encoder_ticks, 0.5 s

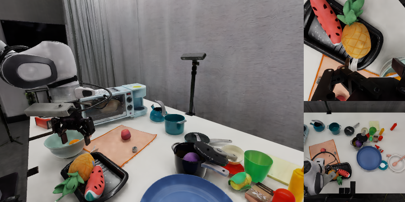R joints 13 -7 -5 -152 -2 145 -32, 411 57 114, -2 -2 -100, -67 74 0, 89. Camera 352 -493 408, 57 77 -29, 79 -61 -5
2192,1970,1995,317,2021,3698,1681,89

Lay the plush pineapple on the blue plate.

2176,1962,1953,300,2035,3716,1506,89
